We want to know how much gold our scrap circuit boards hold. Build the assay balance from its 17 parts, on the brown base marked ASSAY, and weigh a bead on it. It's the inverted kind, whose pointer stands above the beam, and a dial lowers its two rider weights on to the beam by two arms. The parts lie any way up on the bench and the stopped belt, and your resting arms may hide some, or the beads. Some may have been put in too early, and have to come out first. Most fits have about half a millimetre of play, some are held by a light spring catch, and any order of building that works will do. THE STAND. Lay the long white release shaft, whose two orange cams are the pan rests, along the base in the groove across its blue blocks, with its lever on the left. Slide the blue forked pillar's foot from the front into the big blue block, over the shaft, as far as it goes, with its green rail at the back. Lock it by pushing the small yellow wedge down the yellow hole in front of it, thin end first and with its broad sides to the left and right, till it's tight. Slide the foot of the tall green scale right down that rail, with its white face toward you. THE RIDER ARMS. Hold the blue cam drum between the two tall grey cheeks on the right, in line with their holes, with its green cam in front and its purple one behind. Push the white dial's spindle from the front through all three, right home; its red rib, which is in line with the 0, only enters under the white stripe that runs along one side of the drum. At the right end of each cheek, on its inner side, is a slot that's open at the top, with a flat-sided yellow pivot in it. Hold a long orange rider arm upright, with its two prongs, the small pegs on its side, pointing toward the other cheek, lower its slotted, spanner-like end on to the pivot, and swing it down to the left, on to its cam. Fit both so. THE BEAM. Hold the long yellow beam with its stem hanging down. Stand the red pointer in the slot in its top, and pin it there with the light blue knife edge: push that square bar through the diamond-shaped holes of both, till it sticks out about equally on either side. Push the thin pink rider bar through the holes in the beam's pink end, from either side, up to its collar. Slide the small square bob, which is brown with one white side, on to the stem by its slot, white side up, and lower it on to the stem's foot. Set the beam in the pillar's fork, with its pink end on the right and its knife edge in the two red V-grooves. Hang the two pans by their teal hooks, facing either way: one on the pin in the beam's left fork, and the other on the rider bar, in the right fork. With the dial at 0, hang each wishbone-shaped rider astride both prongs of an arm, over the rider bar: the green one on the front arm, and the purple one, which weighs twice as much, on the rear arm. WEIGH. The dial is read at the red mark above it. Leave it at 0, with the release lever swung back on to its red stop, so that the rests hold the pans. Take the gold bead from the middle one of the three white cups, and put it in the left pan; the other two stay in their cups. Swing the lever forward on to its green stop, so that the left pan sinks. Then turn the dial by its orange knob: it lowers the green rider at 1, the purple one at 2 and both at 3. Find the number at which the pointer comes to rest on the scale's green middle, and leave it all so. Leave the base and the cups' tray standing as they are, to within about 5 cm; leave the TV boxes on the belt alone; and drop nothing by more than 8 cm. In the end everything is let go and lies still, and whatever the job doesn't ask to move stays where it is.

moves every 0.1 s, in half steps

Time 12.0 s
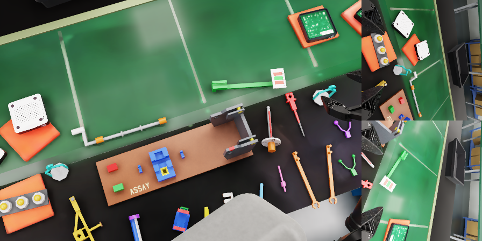C573 R595725343446557562576503564093e593718236 L395724249505557582600500494093e463707155

L501502504e499502504
L505512518501502496500e496508511
L513524538504506493500e490516524
L520536558505512491500e486522538
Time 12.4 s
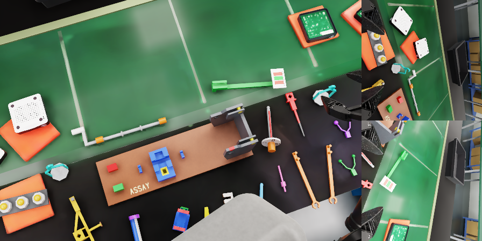C573 R595725343446557562576503564093e593718236 L397728253509555583600497492093e462709159

L530544578505516489500e480526550
L543548597504520489500e477530560
L559554613504524489500e474530570
L574554627504530489500e473528580
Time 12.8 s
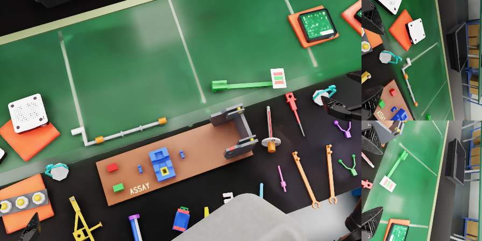C573 R595725343446557562576503564093e593718236 L406738273525552581597490477093e457715171

L590556635499534491500e470526589
L604552639497538495500e469520595
L617550635496544499500e469514599
L625550624492546506500e469506601
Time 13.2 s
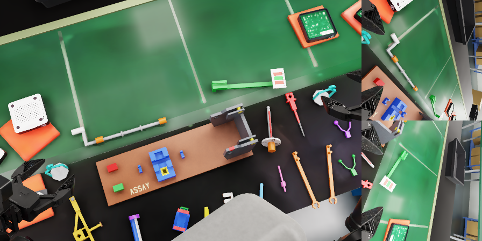C573 R595725343446557562576503564093e593718236 L423749297544554572589487456093e452719188

L626546612488548511500e469498601
L623546597486550517500e471492602
L607548579486550525500e472484598
L592550560485548529500e474478590
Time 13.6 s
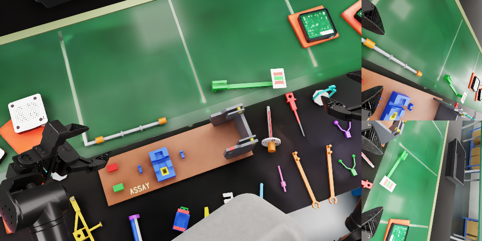C573 R595725343446557562576503564093e593718236 L447759316557566549570492429093e446717208

L571550543484546533500e476474585
L546548529484542537500e478470577
L521544521486538540500e479470569
L500542513486532538500e481468561
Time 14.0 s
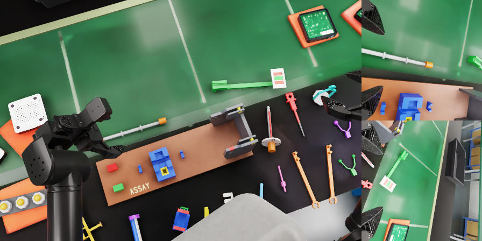C573 R595725343446557562576503564093e593718236 L457770324546586522545499411093e441711225

L486536506487528536500e483470554
L476528503488524532500e486472544
L472520502490518526500e489476536
L475514501492512520500e492482525
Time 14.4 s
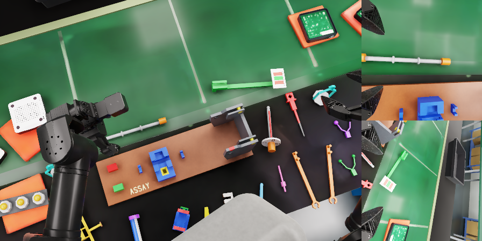C573 R595725343446557562576503564093e593718236 L452776324529595509532499405093e439706233

L483508501496506513500e496490513
L494502500498502506500e496496505
L496502499
hold
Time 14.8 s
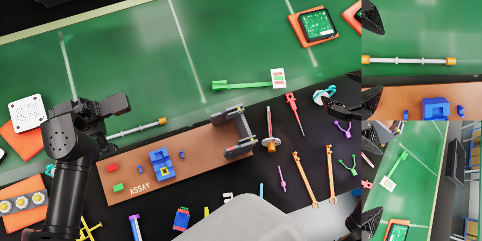C573 R595725343446557562576503564093e593718236 L451776324525596507530499405093e439705234

hold
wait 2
L498502499500500500460
L498506499500500500460
L498508499499500502460
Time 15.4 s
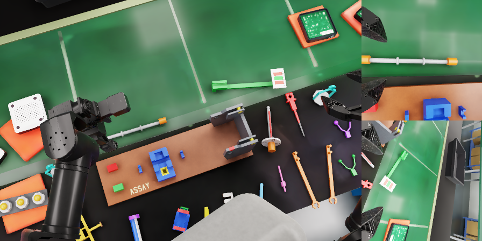C573 R595725343446557562576503564093e593718236 L450777324525597507530499405062e438705235

L500508500499500502460
L499506502500500500471e489492503
L500506500500500500482e486490504
L494506498499500502493
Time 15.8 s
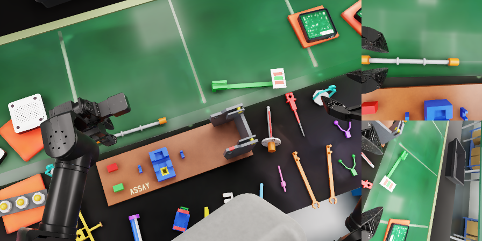C573 R595725343446557562576503564093e593718236 L450778324525597507530499405028e437704235

L502508501
L504508501
L506506502
L506506502
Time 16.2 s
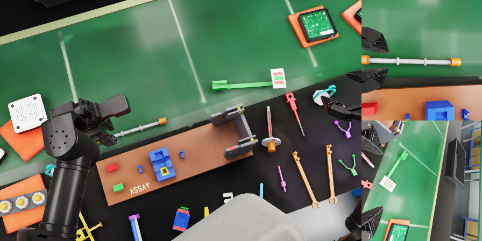C573 R595725343446557562576503564093e593718236 L450780324524597507531499405027e437704235

L506508502
L508508500
L508508500e493494502
L506508500e492494504
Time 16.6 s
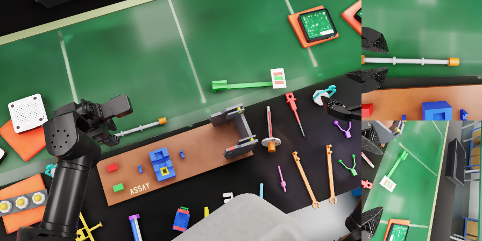C573 R595725343446557562576503564093e593718236 L451781325525596507530499405027e437703236

L496508499
L500508500
L504506501
L508506502
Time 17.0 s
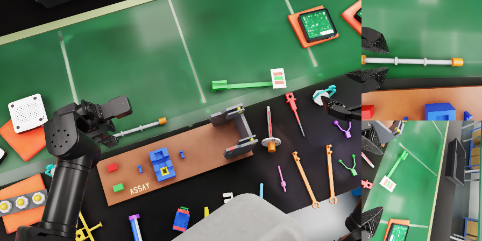C573 R595725343446557562576503564093e593718236 L451783324524597507531499405027e437703236

L506504502
L506504502
L506506502
L506506500
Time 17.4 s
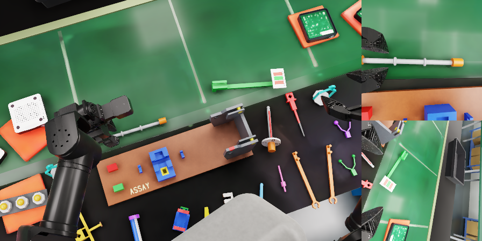C573 R595725343446557562576503564093e593718236 L451784325524597507531499405027e437703236

L506504500
L506502500
L504500499e493496502
L504500499e493496502
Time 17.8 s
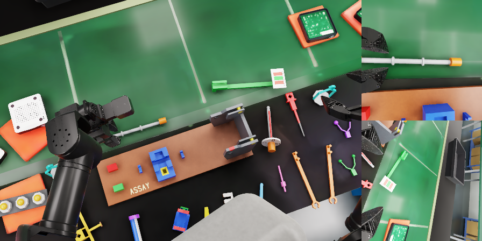C573 R595725343446557562576503564093e593718236 L452784325525597507530499405027e437703236

hold
hold
hold
hold
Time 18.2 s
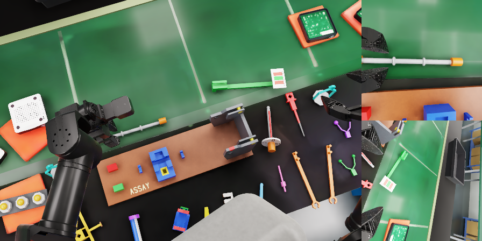C573 R595725343446557562576503564093e593718236 L452784325524597507530499405027e437703236

L502500501500500500474
L500500500500500500474
L500502500500500500483
L500502500500500500491
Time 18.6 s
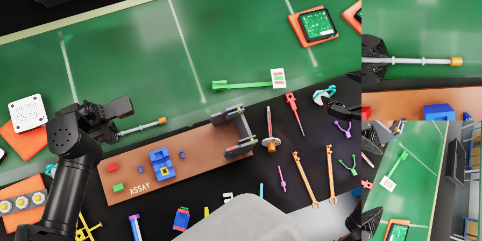C573 R595725343446557562576503564093e593718236 L452784325525597507530499405010e437703236

L500502500500500500491
L498502499500500500491
L498496499
L498492499
L500490500
L502490501
L500476500
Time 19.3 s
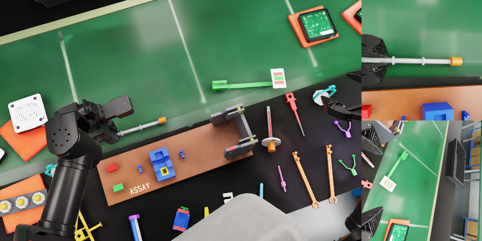C573 R595725343446557562576503564093e593718236 L452782324525597507530499405010e436703236

L499462502
L498472506
L498488506
L497496503
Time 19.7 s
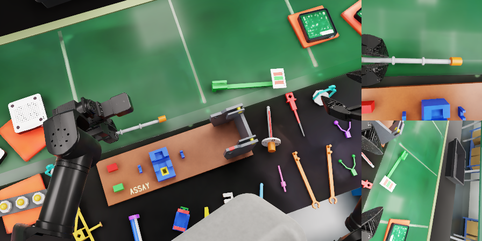C573 R595725343446557562576503564093e593718236 L452778324525597507530499405010e435702236

L499496504
L499496504
L499496504
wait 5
L503496505502500501491e498500499
L509486518510500501491e490498497
L522472532520498502491e481494492
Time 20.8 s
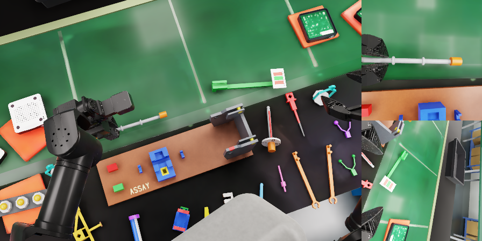C573 R595725343446557562576503564093e593718236 L453776328524596513531505405010e433702235

L531462535524498503491e474490490
L544456528526498504491e468488488
L553458512527498502491e464486482
L560466487522500503491e458484479
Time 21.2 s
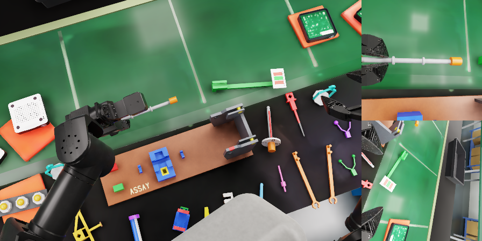C573 R595725343446557562576503564093e593718236 L461768334523593530535522409010e428700233

L561480458516502503491e459482477
L561492433511502504491e458480474
L549506408506502506491e460480473
L537512392500504508491e462480474
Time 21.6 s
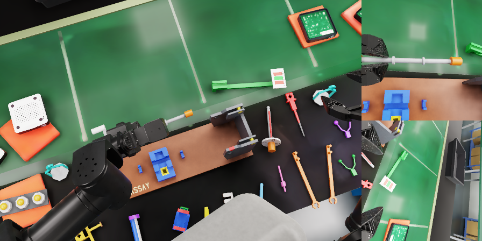C573 R595725343446557562576503564093e593718236 L473765319519590539535531412010e419695227

L524516388496504507491e468482475
L514514400496504507491e473484479
L506514418496502507491e480488483
L503508449496502505491e490492491
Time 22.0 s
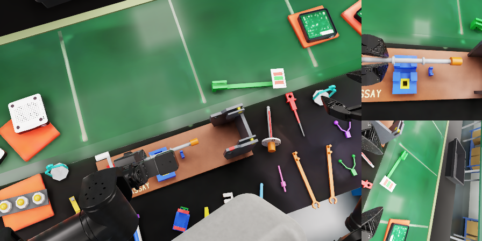C573 R595725343446557562576503564093e593718236 L476768302516592537532531410010e414693224

L501504477e495496496
L497502495
L496502499
L497504497
L497504497
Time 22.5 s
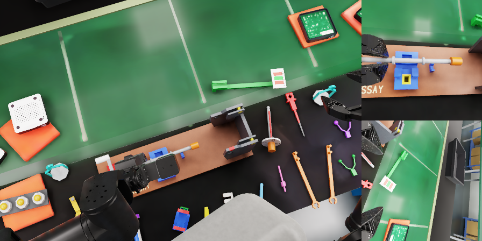C573 R595725343446557562576503564093e593718236 L476768300515592536532530410010e414692223

L499504497
hold
hold
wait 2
L501504498
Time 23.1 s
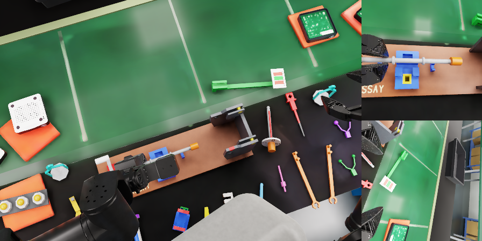C573 R595725343446557562576503564093e593718236 L476768300515592536532530410010e414692223

L499508497
L499510497
L496510499
L498508499
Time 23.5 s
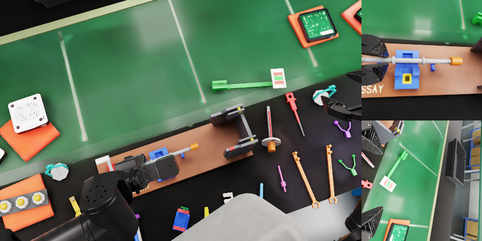C573 R595725343446557562576503564093e593718236 L476769300515592536532530410010e414693223

L499508497
L499508497
L498510499
L496510499
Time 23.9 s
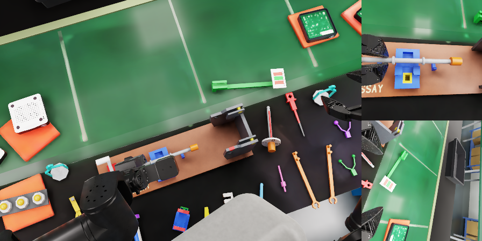C573 R595725343446557562576503564093e593718236 L476771300515592536532530410010e414693222

L498508499
L498506499
L498508499
L500506500
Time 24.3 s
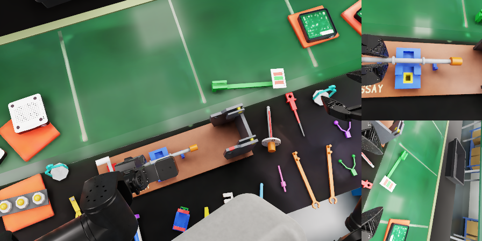C573 R595725343446557562576503564093e593718236 L475772300515592536532530410010e414693222

L500504500
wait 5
L501504498
L500506500
L500506500
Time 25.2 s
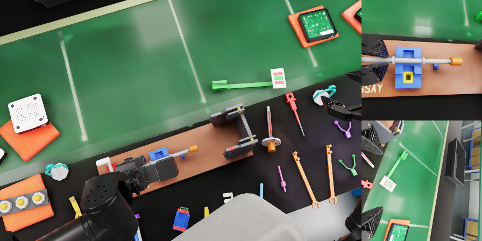C573 R595725343446557562576503564093e593718236 L475773300515592536532530410010e414694222

L500506500
L501508498
L500506500
L500506500
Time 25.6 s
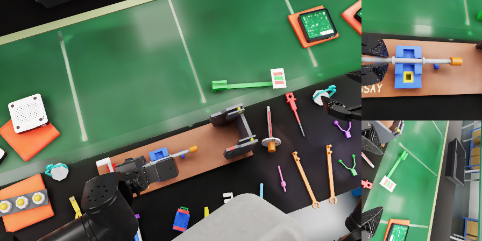C573 R595725343446557562576503564093e593718236 L475775300515592536532530410010e415694222

L500506500
L500508500
L500506500
L500506500
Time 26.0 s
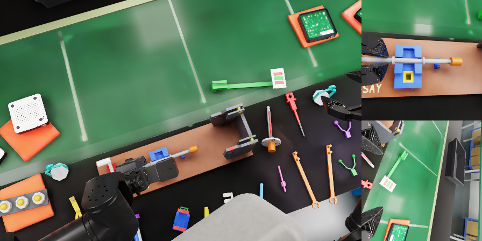C573 R595725343446557562576503564093e593718236 L475776300515592536532530410010e415694221

L500506500
L498508499
L500508500
L499506497
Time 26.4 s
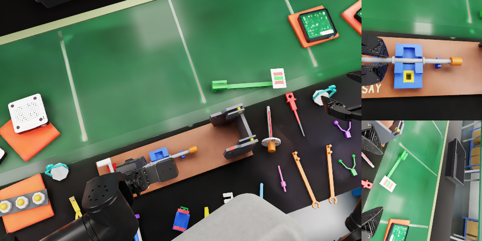C573 R595725343446557562576503564093e593718236 L475777300515592536532530410010e415695221

L501506498
L500508500
L498506499
L500506500
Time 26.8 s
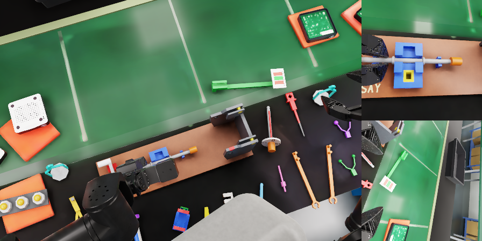C573 R595725343446557562576503564093e593718236 L475778300515592536532530410010e416695221

L500508500
L501508498
hold
L500500500
hold
L501498498
hold
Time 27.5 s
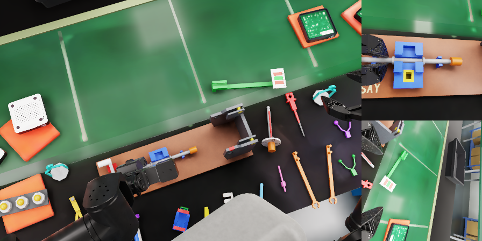C573 R595725343446557562576503564093e593718236 L475779300515592536532530410010e416695221

L500500500500500500517
L500500500500500500517
L500498500500500500514
L500500500500500500506
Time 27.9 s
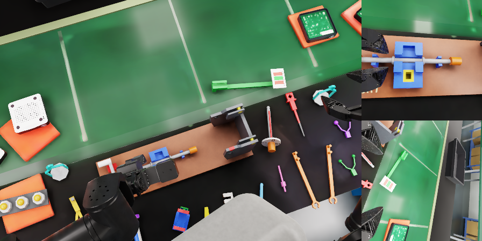C573 R595725343446557562576503564093e593718236 L475779300515592536532530410025e416695221

hold
hold
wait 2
L497492497
L496484492
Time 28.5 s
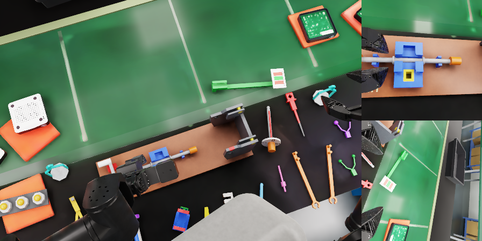C573 R595725343446557562576503564093e593718236 L475778299515592536532530410026e415695221

L494476492
L494474492
L494470492
L495470490
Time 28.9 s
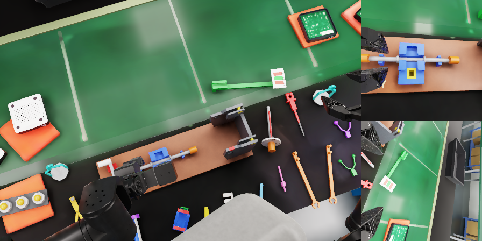C573 R595725343446557562576503564093e593718236 L474773297515592536531530410026e413693220

L497458497
L497448501
L500440506
L499440504
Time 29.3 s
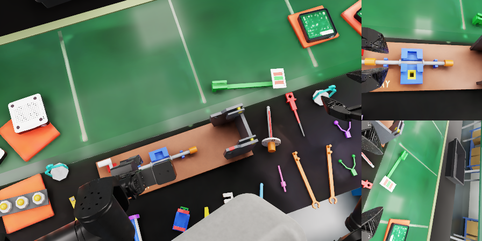C573 R595725343446557562576503564093e593718236 L474764296515592536532530410026e411690221

L499464504
L499486504
hold
hold
L503502499499502497500e499500497
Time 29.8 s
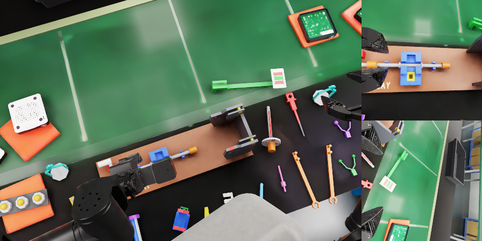C573 R595725343446557562576503564093e593718236 L474761297516592536531530410026e411689222

L513510493494506492500e497500491
L523520486488510486500e495502484
L525526479483514480500e491502476
L525526472482518476500e489500469
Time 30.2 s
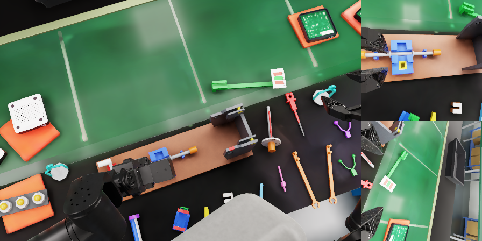C573 R595725343446557562576503564093e593718236 L481764293531592525524518405026e410689219

L516522467484520478500e487498467
L507518464485518481500e489498467
L502512465487516481500e490498472
L496508472488514486500e493498477
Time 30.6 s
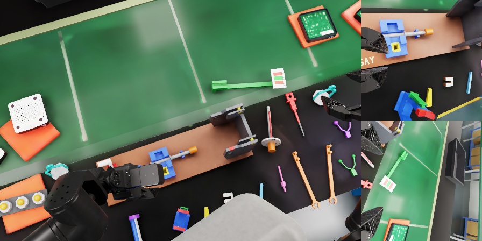C573 R595725343446557562576503564093e593718236 L484767286546588511513506401026e408689213

L493504483494508492500e496498486
L495502496e498500493
hold
hold
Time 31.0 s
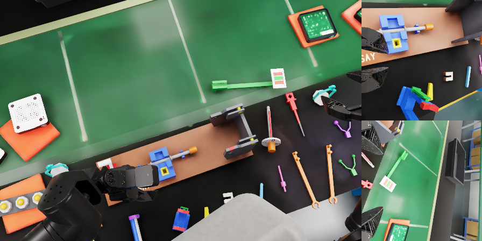C573 R595725343446557562576503564093e593718236 L483767284549587507510503401026e407689211

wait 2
L503502499e502502501
L509506497497504495500e504506499
L518510491495508488500e507510498
L523514486495510484500e510514495
L525518480491512481500e514520494
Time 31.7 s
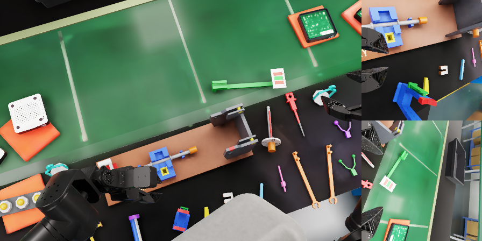C573 R595725343446557562576503564093e593718236 L487769281557582501503499400026e408691210

L529518475493514477500e517524493
L525518472493514475500e518524491
L521516465493516475500e520524489
L516514463494516473500e521526488
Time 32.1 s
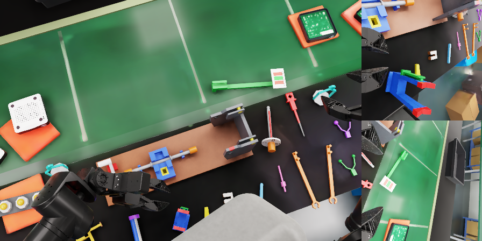C573 R595725343446557562576503564093e593718236 L492772276569572491491496400026e411695208

L512512462496514474500e521524486
L504514461497510476500e519522485
L502510461499510477500e519520485
L497510463500508481500e517518486
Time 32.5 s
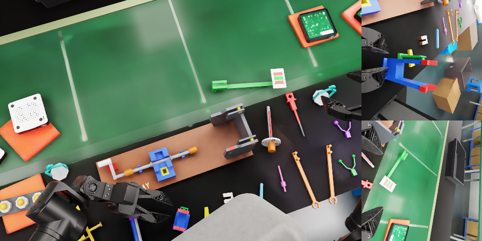C573 R595725343446557562576503564093e593718236 L493773266581556481479498402026e416700205

L497508470500506485500e514514490
L497506476501506490500e511512493
L500504485500502494500e508508496
L502502494e505504497
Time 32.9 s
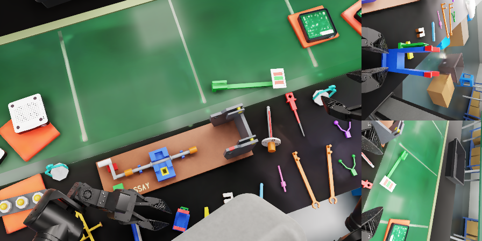C573 R595725343446557562576503564093e593718236 L493775262583551479476499403026e418702204

hold
hold
hold
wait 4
L502500501501502498540
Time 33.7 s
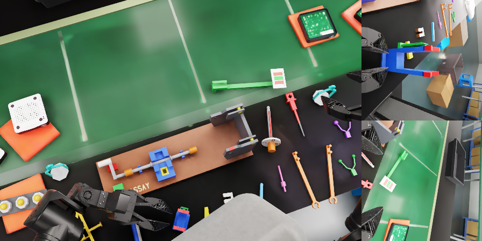C573 R595725343446557562576503564093e593718236 L493775262584550479476499403031e418702204

L504500499501502498540
L506500502500500500531
L506500502500500500513
L511504497
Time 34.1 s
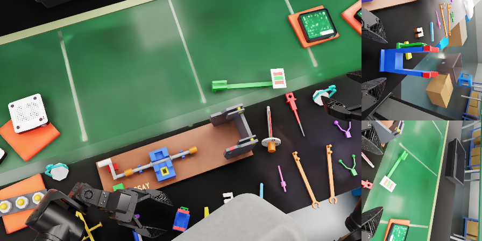C573 R595725343446557562576503564093e593718236 L494775262584550479476500403067e418702204

L516508495
L517510493
L517510493
L514510494
